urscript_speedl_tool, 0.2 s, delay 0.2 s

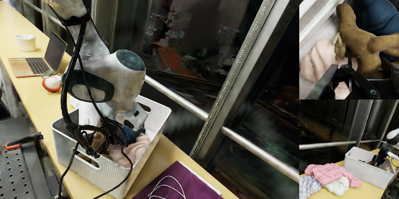R -51 446 458, -10 96 25, -34 -27 90, 65. Camera 540, 11 48 87, 98 -22 0

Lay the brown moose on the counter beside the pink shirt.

speedl(in_tool([0.000, 0.003, 0.001, 0.01, 0.01, 0.01]), a=5)
rq_move(187)
